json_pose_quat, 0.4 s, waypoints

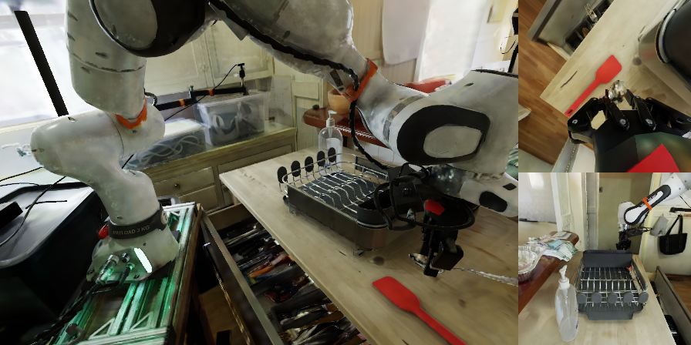R 603 -216 89, -9 5 -99, 45 89 0, 39. Camera 274 -554 494, 6 90 -43, 99 -12 -11
{"arm": {"position": [0.603, -0.216, 0.089], "rotation": [0.051, -0.232, -0.971, -0.011], "gripper": 0.039}}

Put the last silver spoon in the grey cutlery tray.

{"arm": {"position": [0.601, -0.214, 0.091], "rotation": [0.054, -0.230, -0.972, -0.012], "gripper": 0.000}}
